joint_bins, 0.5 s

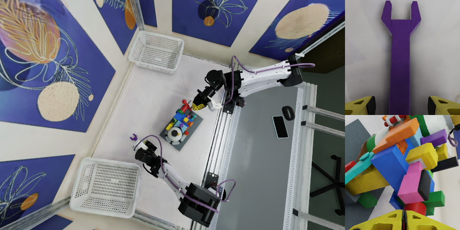R joints 19 54 31 -5 -41 -80, 242 -105 185, 41 84 -37, 59 7 80, 0. L joints -12 113 63 2 7 5, 472 183 25, 62 -24 -75, -34 -94 3, 42. Camera 293 115 847, 8 -22 -97, -95 -31 -1

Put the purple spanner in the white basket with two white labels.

129 132 131 127 129 128 0 127 139 129 139 128 129 115
